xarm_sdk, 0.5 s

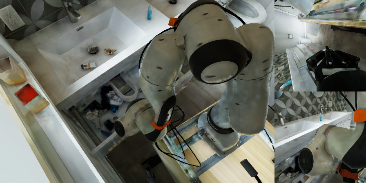R 182 166 -121, 6 -77 -63, -23 61 -76, 0. Camera -33 451 789, 39 -22 -89, -49 -87 0
arm.set_servo_cartesian([181.6, 166.1, -121.0, -129.7, -8.0, -168.9])
arm.set_gripper_position(1)

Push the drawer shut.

arm.set_servo_cartesian([203.0, 170.3, -119.4, -129.9, -7.9, -168.8])
arm.set_gripper_position(0)
